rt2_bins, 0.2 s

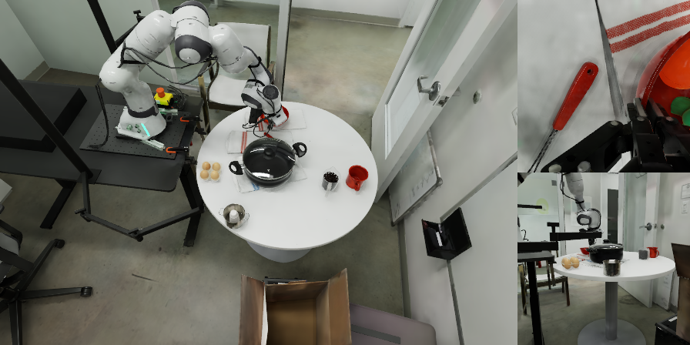R 575 170 57, 2 37 -93, 8 93 37, 3. Camera 607 -929 1171, -5 57 -82, 99 10 1

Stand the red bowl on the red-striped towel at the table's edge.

0 128 128 128 128 128 128 255
